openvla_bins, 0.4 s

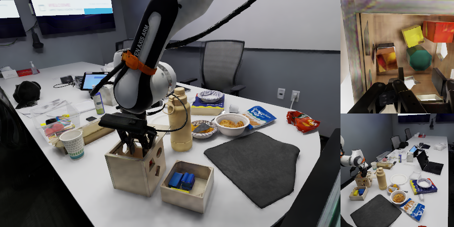R -110 135 684, 1 90 44, -94 -15 32, 45. Camera 495, -9 -90 -42

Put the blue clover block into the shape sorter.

137 100 111 128 128 128 133
